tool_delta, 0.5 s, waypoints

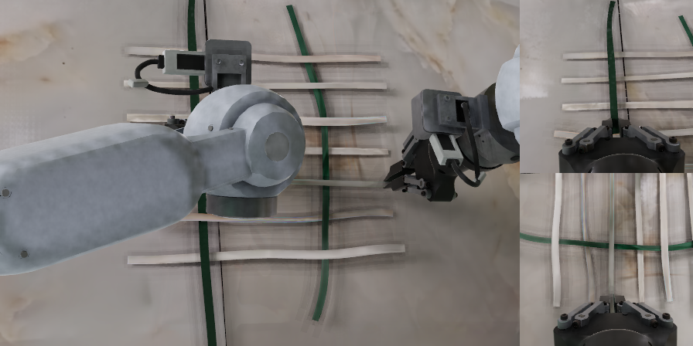R 332 847 239, -15 99 -1, -5 0 100, 6. L 98 852 288, -1 94 34, 100 0 4, 10. Camera 872, 19 94 27, 98 -20 0

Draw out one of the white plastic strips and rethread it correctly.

R447500487500498499495 L500499500499500502495
